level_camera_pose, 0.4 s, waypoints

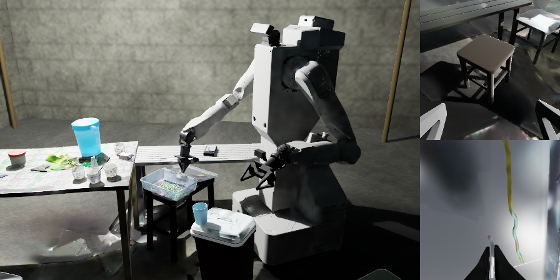R -158 915 1977, -11 98 -16, -71 -19 -68, 5. L 161 669 1330, -75 38 -54, -59 0 81, 89. Camera 1347, 0 34 94, 100 0 0
R460729744489598484429481432005 L540667582425538446441500581089

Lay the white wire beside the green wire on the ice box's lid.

R461721745489598484429481432001 L540667583
